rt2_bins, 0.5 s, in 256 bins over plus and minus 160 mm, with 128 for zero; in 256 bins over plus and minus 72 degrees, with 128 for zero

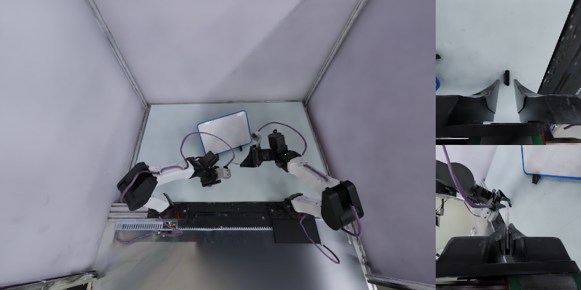R 199 -75 156, 15 90 -41, 57 -42 -71, 9. L 152 93 30, 3 -39 -92, -99 -10 1, 34. Camera -159 26 948, 51 2 -86, 0 -100 -3

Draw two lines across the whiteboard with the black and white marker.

0 154 127 133 126 124 119 255 207 108 193 99 133 141 134
